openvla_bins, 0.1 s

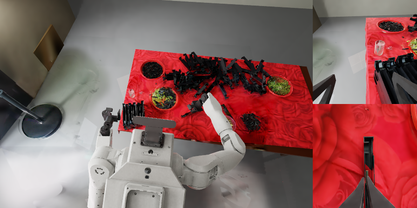R 306 62 1545, -41 54 74, -36 -84 41, 4. L -334 47 1399, 9 -67 73, 99 12 -2, 89. Camera 1482, 2 -45 -89

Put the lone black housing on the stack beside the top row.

130 130 131 128 128 128 45 128 128 128 128 128 128 252
